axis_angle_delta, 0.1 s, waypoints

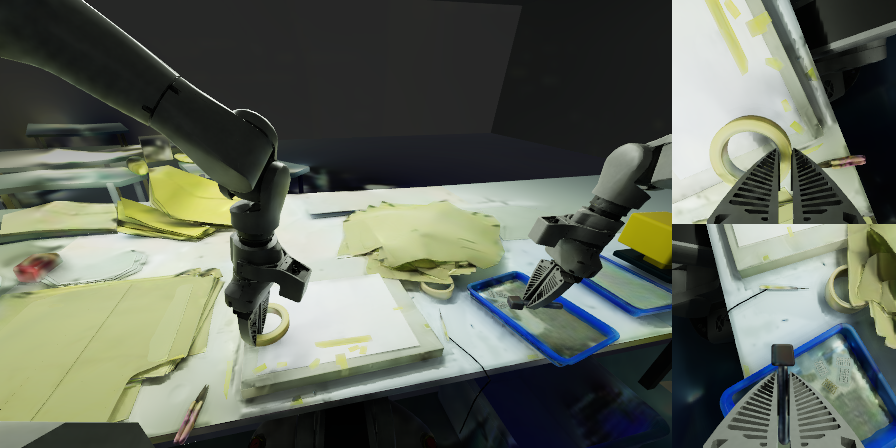R 241 -441 99, 3 25 -97, 99 -11 0, 12. L 146 187 100, 4 16 -99, -97 25 0, 15. Base. Camera -243 23 553, 89 -1 -46, -1 -100 0

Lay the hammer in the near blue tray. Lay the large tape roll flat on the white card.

right position: 0.6 -2.5 0.0; rotation: -0.05 0.01 -1.00 8.0; gripper: 0.0
left position: 2.5 -3.7 0.1; rotation: 0.02 -0.02 -1.00 8.0; gripper: 0.0
base: -0.1 0.0 0.1
